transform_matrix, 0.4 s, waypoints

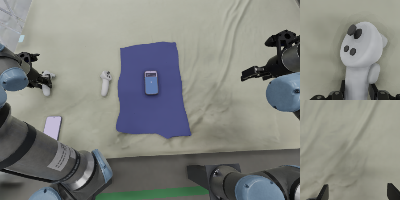R 409 -420 233, 18 1 -98, 0 -100 0, 88. L 510 555 21, 1 0 -100, 21 -98 0, 38. Camera 138 20 751, 35 -3 -94, -5 -100 2
right matrix: 0.984 0.003 0.176 0.409 0.003 -1.000 0.005 -0.420 0.176 -0.005 -0.984 0.233; gripper: 0.088
left matrix: 0.979 0.206 0.005 0.510 0.206 -0.979 0.002 0.555 0.005 -0.001 -1.000 0.021; gripper: 0.038

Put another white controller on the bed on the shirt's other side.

right matrix: 0.984 0.003 0.176 0.409 0.002 -1.000 0.005 -0.420 0.176 -0.004 -0.984 0.233
left matrix: 0.979 0.206 0.005 0.509 0.206 -0.979 0.001 0.552 0.005 0.000 -1.000 0.038; gripper: 0.000
